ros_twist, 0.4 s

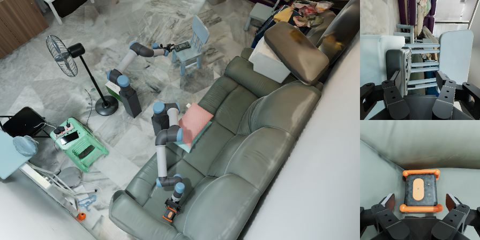R -634 -957 531, -57 -13 -81, -21 98 0, 85. L 924 360 350, 92 -40 1, -1 0 100, 59. Camera -780 -1187 2771, 34 29 -89, 64 -77 0

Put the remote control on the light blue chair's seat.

right_twist: {linear: {x: 0.000, y: 0.000, z: 0.000}, angular: {x: 0.00, y: 0.00, z: 0.00}}
right_gripper: {position: 0.085}
left_twist: {linear: {x: -0.057, y: 0.070, z: 0.032}, angular: {x: 0.00, y: 0.00, z: 0.00}}
left_gripper: {position: 0.059}
